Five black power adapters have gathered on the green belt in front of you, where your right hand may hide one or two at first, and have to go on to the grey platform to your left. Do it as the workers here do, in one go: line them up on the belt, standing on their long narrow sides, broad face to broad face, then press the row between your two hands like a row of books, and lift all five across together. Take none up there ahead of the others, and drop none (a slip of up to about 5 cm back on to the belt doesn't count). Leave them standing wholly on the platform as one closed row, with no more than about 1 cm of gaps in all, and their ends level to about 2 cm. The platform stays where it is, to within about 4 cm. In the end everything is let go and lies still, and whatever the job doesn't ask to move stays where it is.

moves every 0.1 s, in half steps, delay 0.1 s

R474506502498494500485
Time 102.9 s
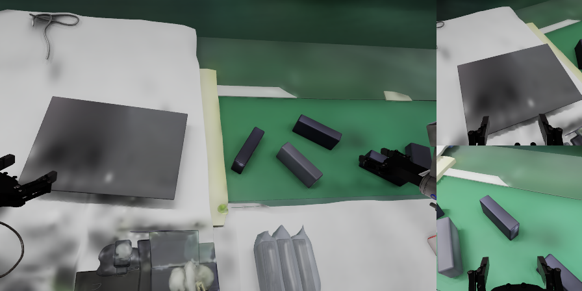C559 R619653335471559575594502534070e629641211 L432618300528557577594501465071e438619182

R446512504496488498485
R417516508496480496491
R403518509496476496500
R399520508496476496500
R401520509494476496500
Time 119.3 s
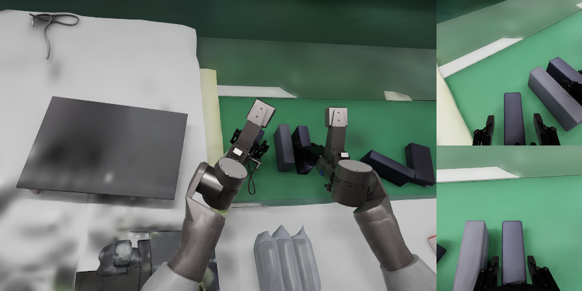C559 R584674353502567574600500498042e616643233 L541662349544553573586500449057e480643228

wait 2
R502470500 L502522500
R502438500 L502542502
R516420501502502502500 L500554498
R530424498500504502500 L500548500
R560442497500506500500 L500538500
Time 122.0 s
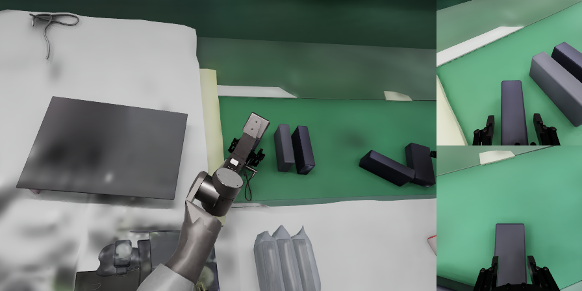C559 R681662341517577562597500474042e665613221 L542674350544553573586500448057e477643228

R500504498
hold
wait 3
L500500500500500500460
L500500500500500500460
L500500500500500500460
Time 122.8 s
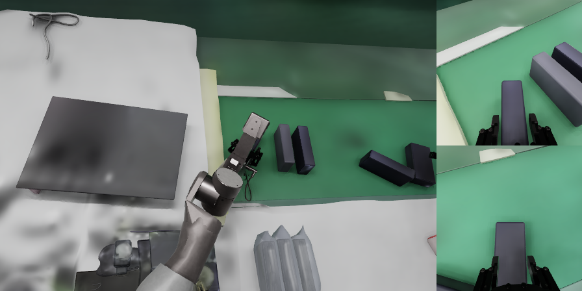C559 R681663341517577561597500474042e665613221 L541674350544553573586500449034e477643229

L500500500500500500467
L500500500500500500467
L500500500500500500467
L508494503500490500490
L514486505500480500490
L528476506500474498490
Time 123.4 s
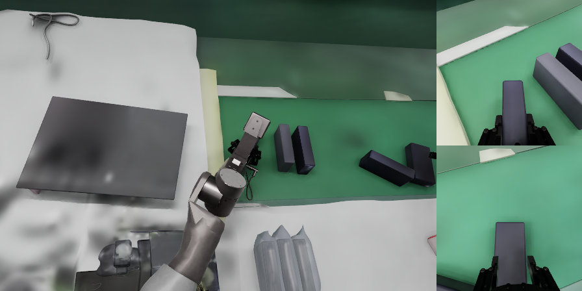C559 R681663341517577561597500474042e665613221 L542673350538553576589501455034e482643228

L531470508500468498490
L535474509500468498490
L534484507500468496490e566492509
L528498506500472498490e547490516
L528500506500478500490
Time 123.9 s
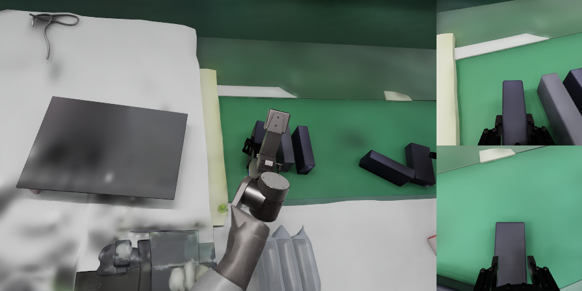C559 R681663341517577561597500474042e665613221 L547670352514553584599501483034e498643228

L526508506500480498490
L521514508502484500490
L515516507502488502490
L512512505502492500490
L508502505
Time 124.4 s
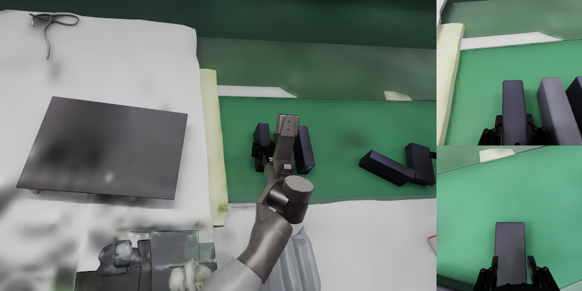C559 R681663341517577561597500474042e665613221 L551674353502553585600500498034e502641234

L504500502e495496512
hold
hold
hold
hold
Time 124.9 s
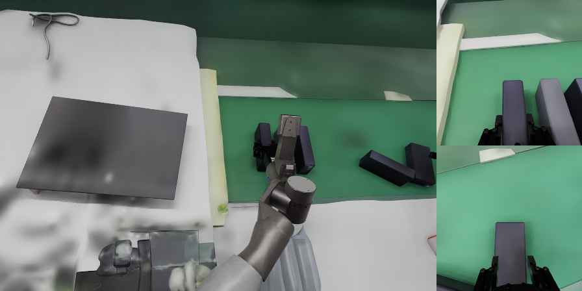C559 R681663341517577561597500474042e665613221 L552674353502553585600500498034e501640235

R500500500498502500528 L500500500500500502514
R500500500498502500528 L500500500500500502509
R498498502500500502517 L500500500500500500507
hold
hold
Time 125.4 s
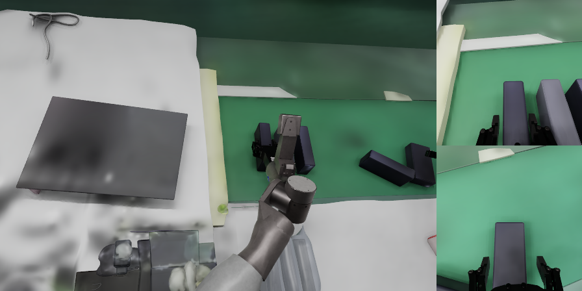C559 R681663341517578561596500474069e665613221 L552673354502553585600500498042e501640235

hold
hold
R500522500 L504472498
R500546500 L506442498498500496500
R494562498 L520414496495498482500
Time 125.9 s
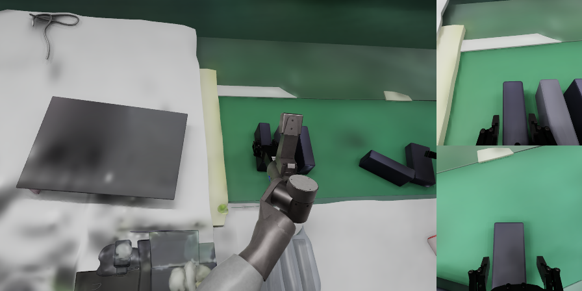C559 R682667341517577561596500473069e664614222 L553669353503554584600499497042e501640237

R494562496 L531406492492496473500e493486536
R496554498 L543404493492498467500e491482543
R496546498 L547412492491500463500
R496532500 L547424490491498459500
R496526500 L549430490491498459500e494484532
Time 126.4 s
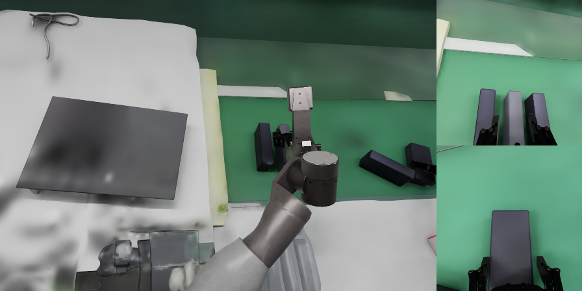C559 R681679341517578560596500473069e662616222 L564649349520560578594467501042e501637243

R498514500 L547444490491500461500e490486527
R498506500 L543454491493502463500
L537474491492502467500
L535486491492502469500e488500505
L527500492494502475500e475500508
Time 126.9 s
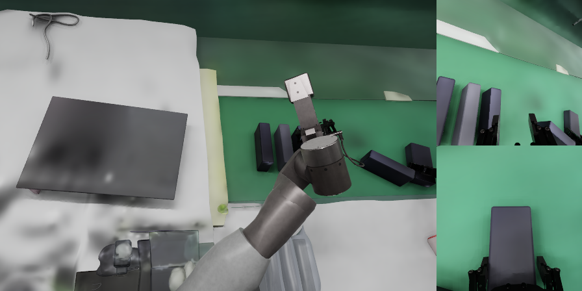C559 R681681341517578560596500473069e662617222 L577640345541556571578438504042e500635246

L518506495497500482500
L514508495499500488500
L512512495497502490500e473498510
L506508496498502494500e475494514
L494504504
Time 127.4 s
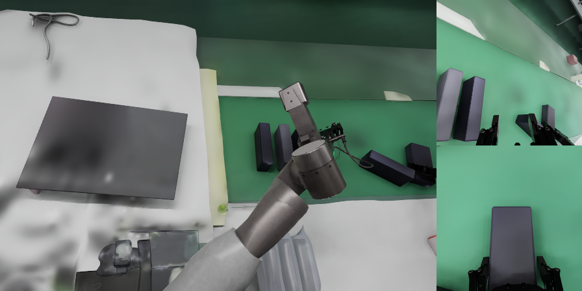C559 R681681341517578560596500473069e662617222 L581642344548553570570429505042e496635247

hold
hold
hold
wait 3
R500500500500498500460 L500500502500500500516
R500500500500498500460 L500500500500500500516
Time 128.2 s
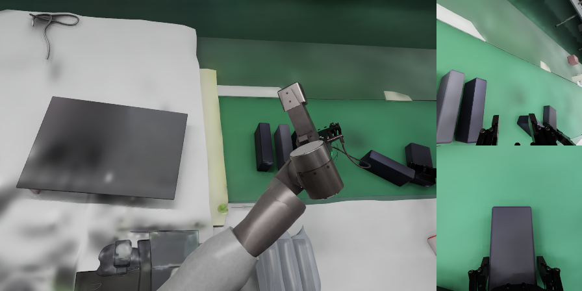C559 R680681341516578561597500474060e662617222 L581642344548552570570429504048e495635247

R502498498500500498460 L500500500500498500510
R502498498500500498460
R502500500500500500460
hold
hold
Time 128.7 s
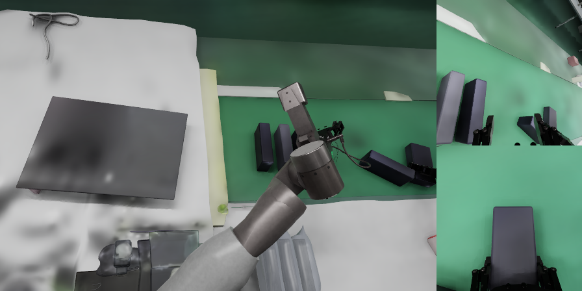C559 R681681341516578561597500474060e662616222 L580641344548552571570429504058e495635247

R500470500
R500442500
R491408507504498502490 Le474488522
R483394507506498504490 Le468482530
R463404505507496509490 L494498506
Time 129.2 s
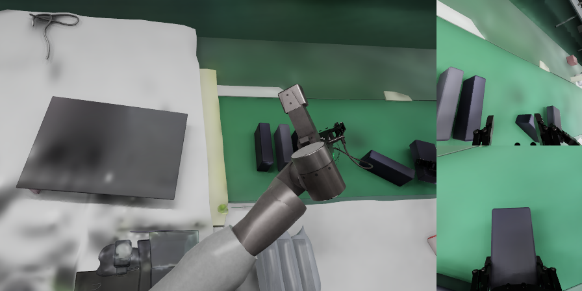C559 R678667340514579560597502475060e664615220 L581641344548552571570429505058e493634249

R446418502507494513490
R420440498507492519490 Le474484524
R402454497510490525490e501500484 Le468478530
R384474493510488529490e502498478 L494498504
R385486487506486527490
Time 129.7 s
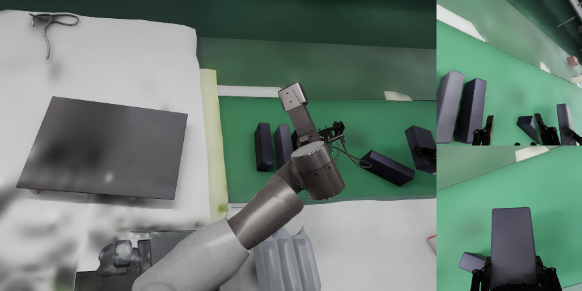C559 R657654339495576565596521483060e663616217 L580641344548552571571429504058e489631253

R377492489506486531490
R374492490506488531490 Le476480524
R374492490504488532490e494508494 Le474478526
R372492490504486532490e498502496 L498498504
R384494489504486528490
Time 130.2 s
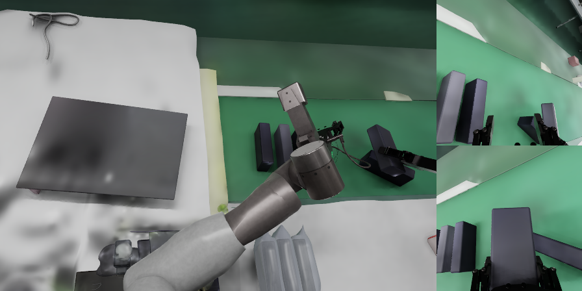C559 R626653335467569564588547494060e660620215 L580641344548552571571429504058e486629256

R384494489504488530490
R396490492502490526490 Le483482519
R404488495502490524490e485514509 Le480480521
R422488498502492520490e491510509 L496500504
R434490495501492516490
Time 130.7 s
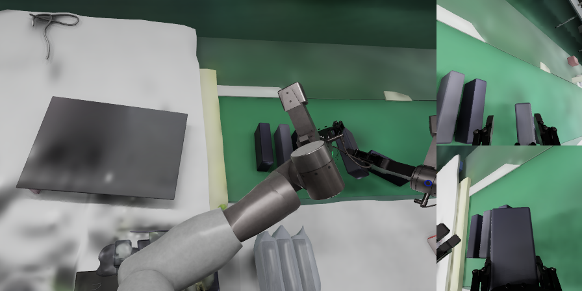C559 R601653333447560561576565502060e656624216 L580641344548552571570429504058e484627258

R450490498501494514490
R458488501503496512490
R478490502501498508490 L514512501e497484516
R490490503 L526526502e507486517
R496490504 L532534502
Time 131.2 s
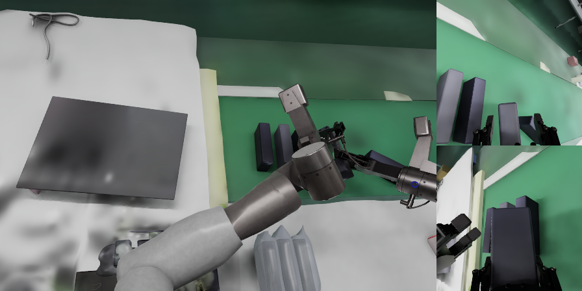C559 R594653332442556559571570504060e654626217 L583644345548552571570429505058e485626259

R496492502 L536536501
R496494502 L530530500
R496494502 L522524498
R496494502 L512512499
R498494502 L506506498e497492508
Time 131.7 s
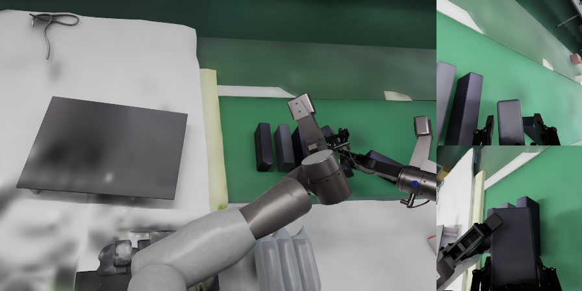C559 R594653332441556559571570504060e654626217 L589650345548552571571429505058e489626260

R498496502 Le495492510
hold
hold
hold
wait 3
L500500500500500500460
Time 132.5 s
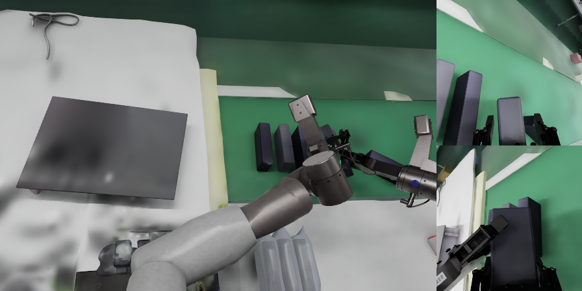C559 R593652332441555559571571504060e654626217 L589650345548552571570429505058e489625261

L500500500500500500460
L500500500500500500460
L502496498500502500466
L502496498500502500466
L502496498500500500466
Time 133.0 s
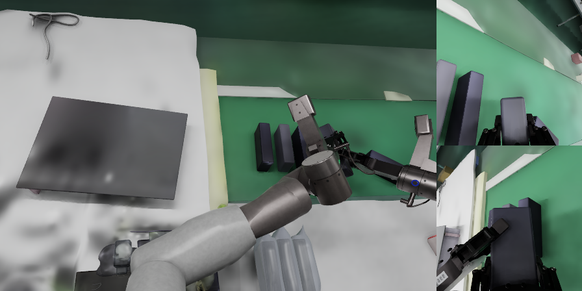C559 R593652332441555559571571505059e654626217 L589651345548553570571429505035e489625261

hold
hold
hold
hold
R500500500500500500514
R500500500500500500511
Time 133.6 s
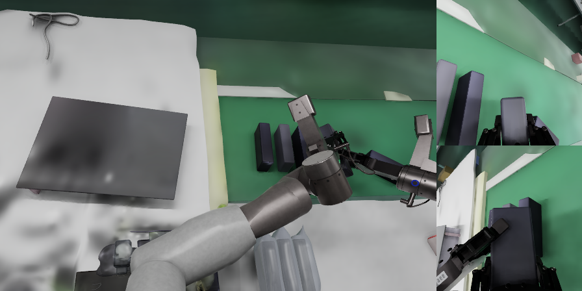C559 R593652332441555559570571505060e654626217 L589651345547553570571430505034e489625261

R500500500500500498509
hold
hold
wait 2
R517486485
R536474471500498498500
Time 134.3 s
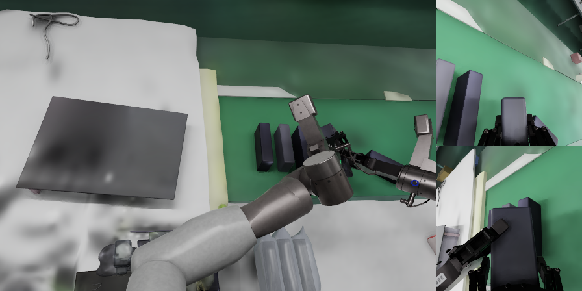C559 R594650331441555559570571505069e656624216 L589650345548553570571429505034e489624261

R554482472503492490500
R558492480503486486500
R565504491504482480500e554434504 L475500508499502510490e480478521
R570510499506478476500e559418515 L451498516498504520490e470468528
R574520506508472473500 L423488530502504532490
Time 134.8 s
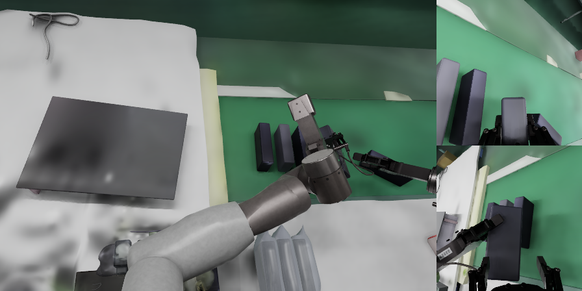C559 R607647327439559553577561520069e664613215 L584651346545557569576435505034e486621263

R571526509510470473500 L416488530501504536490
R571526515512472473500 L405484535501504538490
R569526517514470473500 L399486536501504540490
R567528519516470475500 L399488538503504542490
R567526521518472477500 L399494536501504542490
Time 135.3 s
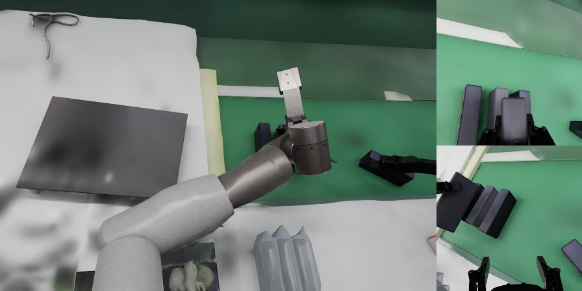C559 R623653331439566544578538551069e672598222 L560650353524570567594467501034e477612269

R562524523517470481500 L405508533501502538490
R562522523519470481500 L411518533503502536490
R558518526521474486500 L428542525502502530490
R552518522521474488500 L436556521500502524490
R545518521519478491500 L457570513499502518490
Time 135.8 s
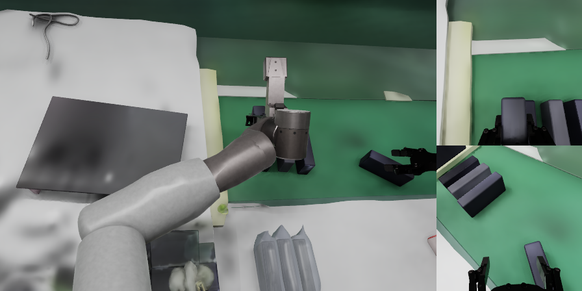C559 R637659335438568539563514576069e671599230 L541657360505574567600495497034e473608271

R541516519515482493500 L469576508499500512490
R533514515512484495500 L486572501
R527510514512486497500 L494562500
R521508512508490497500 L498544500
R517506509506494498500 L498532498e509520491
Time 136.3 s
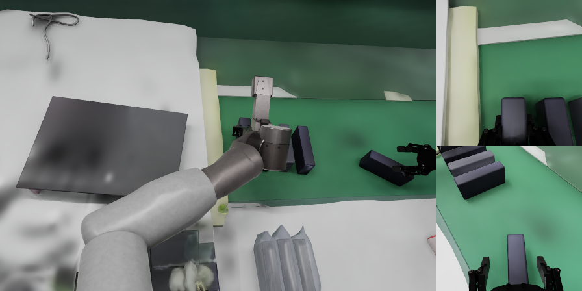C559 R645662338436567537550501586069e668602236 L537673361502575566600500497034e474611270

R510504505e501492508 L498516500e507516492
R504504500e504490502 L500508498
R508504499
R506500500
R504502500
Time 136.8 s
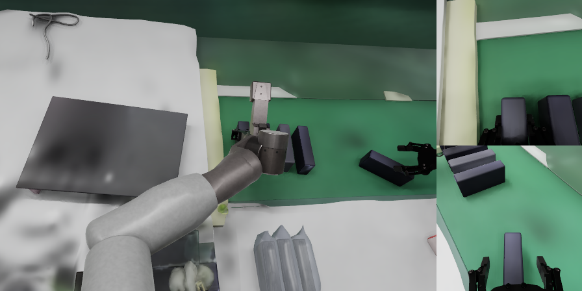C559 R646663339435566537549500587069e667602238 L537675361502575567600500497034e475613269

R504502500
R504502500
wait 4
R500500500500500500486 L500500500502500500514
R500500500500500500486 L500500500502500500509
R500500500500500500492 L500500498500500500507
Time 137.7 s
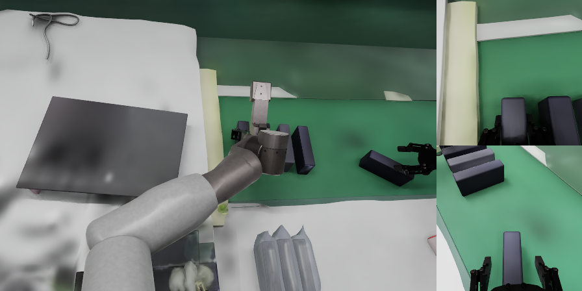C559 R646663339435567537549500587057e667602238 L537675362502574567600500497042e475613269

hold
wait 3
R500520500 L498476498500500496500
R500540500 L498448498501500492500
R496546500 L498436498501502484500
R496540500 L498438496502502476500
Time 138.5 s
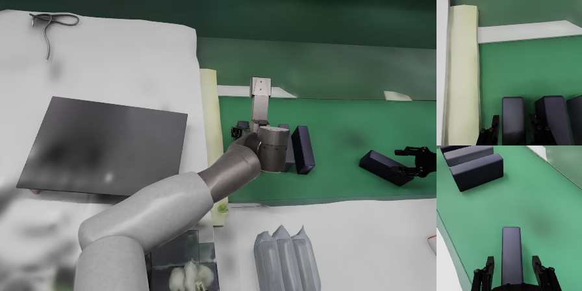C559 R647669338435567537549500587056e666604240 L537667360507574567600494497042e470612267

R498530500 L493442491502502468500
R498524500 L493444487501504460500
R496512502e502492504 L489452485501504458500e437518455
R496502502e506486502 L487456485501502458500e445522452
L489474481499502460500
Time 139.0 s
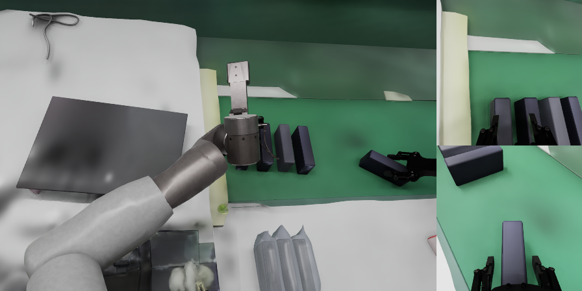C559 R646674338435567537550500587056e664605241 L536654357534566567591460493042e456613260

L489486485499502462500
L489504487498500468500
L487516489498500472500
L493528489498502476500
L488536493497500482500
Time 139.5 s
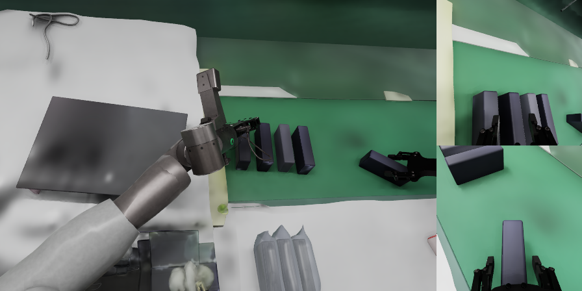C559 R646674339435567537549500587056e665604242 L535654354554554565576435491042e447617250

L490534495497498486500
Re506486500 L492528497499498490500e502520480
Re506486500 L496516498e503514486
R502502498 L498508498
hold
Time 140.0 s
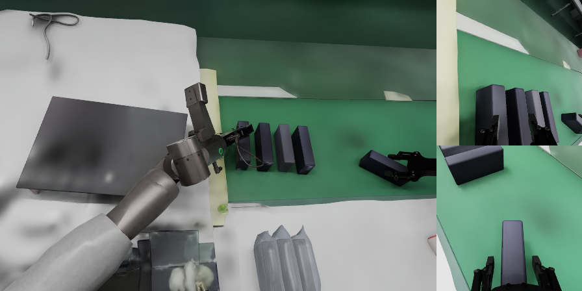C559 R647673339435567537549499587056e665603242 L533659353557550565571430492042e446620246

hold
hold
hold
hold
hold
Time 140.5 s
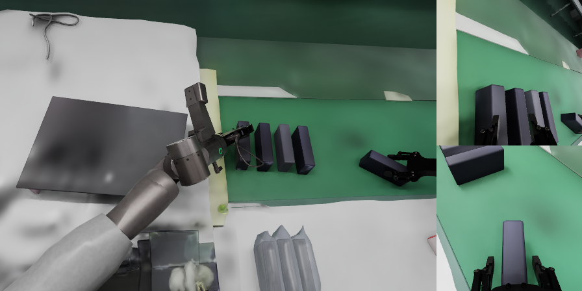C559 R646674339435567537549500587056e665603242 L533659353557550565571430492042e446620246

hold
hold
hold
R500500500500500500460
R500500500500500500460
R500500500500500500460
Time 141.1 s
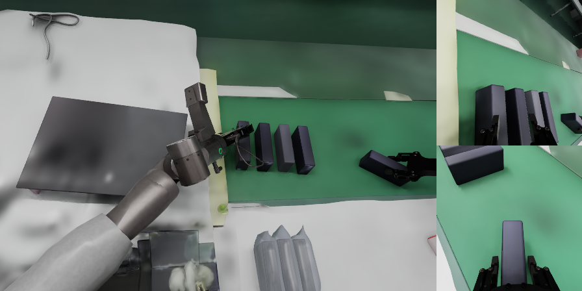C559 R646674339435567537549500587034e666603242 L533659353557550565571430492042e447620246

R500500500500500500467
R500500500500500500467
R500500500500500500467
R484490505500512500490
R467480510500522500490
R447470506500526500490
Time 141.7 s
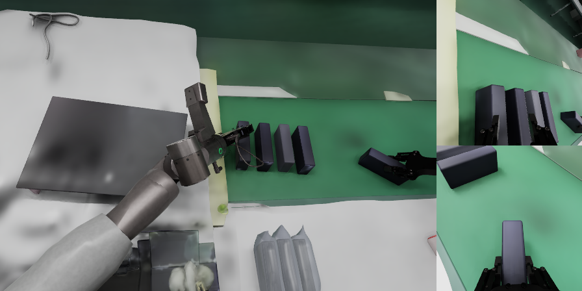C559 R644672340439567543557500582034e668601238 L533659353557550565571430492042e447620246

R439468509500532500490
R429470509500534500490
R425472510500536500490
R421474510500538500490
R421472514500538500490
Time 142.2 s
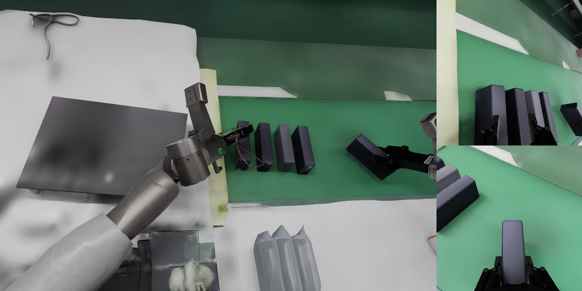C559 R629665345460568562584499555033e671597230 L533659353557550565571430492042e447620246

R419470516502536502490
R414468518504538504490
R416470518502536504490e450592518
R418468518502534504490e434602527
R428468519504530506490
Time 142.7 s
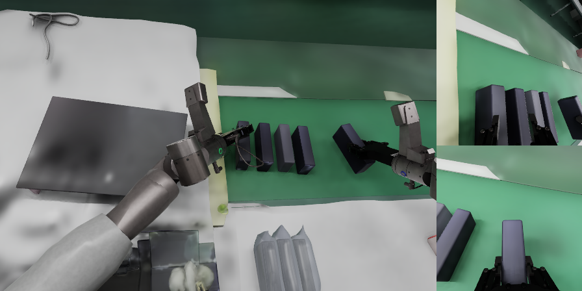C559 R612660349487568572598498520033e663611233 L533659353557550565571430492042e447620246

R435472517504526504490
R448474518504522502490
R449478514504518504490
R463484509502514504490
R469488508502510504490
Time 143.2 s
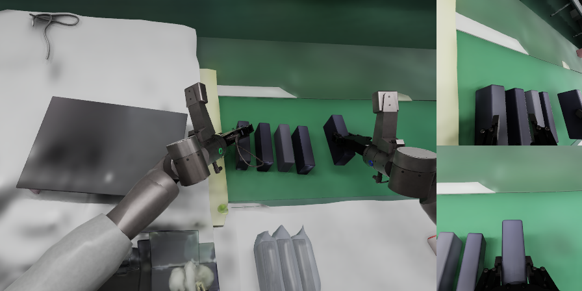C559 R601656352500567574600499500034e649625240 L533659353557550565571430492042e447620246

R485490507
R492494503
R500494504
R500494502
R500494502
R500496502
R500496502
R500496502
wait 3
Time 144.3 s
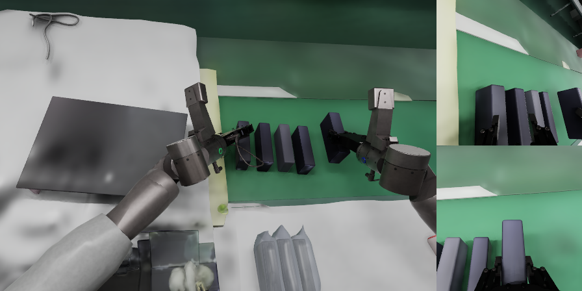C559 R600655352502567574600500498034e645628241 L533659353557550565571430492042e447620246

R498522500
R498546500
R500568494
R502570494
R502560496
R502552496
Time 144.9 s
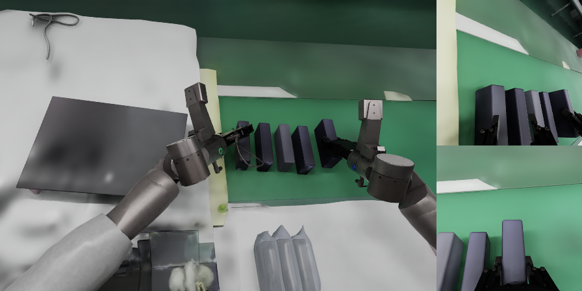C559 R599667353502566575600500498034e645629239 L533659353557550565571430492042e447620246

R500540496
R500532496
R500518496
R500510496
R500506498
